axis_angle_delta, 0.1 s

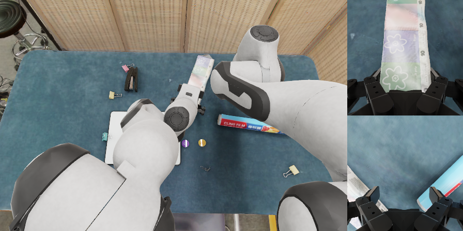R 654 -183 98, 0 0 -100, -76 -65 0, 85. L 619 -30 29, 53 -11 -84, -21 -98 0, 69. Camera 249 -9 839, 36 5 -93, 13 -99 0

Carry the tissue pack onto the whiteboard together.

right position: 1.9 2.4 -0.3; rotation: 0.01 -0.02 1.00 6.9
left position: 0.0 0.0 0.0; rotation: -0.71 -0.66 -0.22 0.1; gripper: 2.7
